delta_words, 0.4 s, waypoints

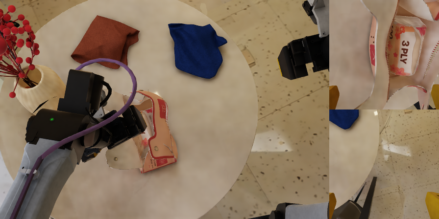R 280 551 307, -7 95 29, 97 -1 25, 90. L -103 686 198, 27 93 24, 86 -34 37, 92. Camera 818, 0 94 35, 100 0 0

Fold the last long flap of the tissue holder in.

R near 1 cw 1 open 1 L right 30 down 10 away 20 tipaway 6 cw 4 tipright 7 open 1
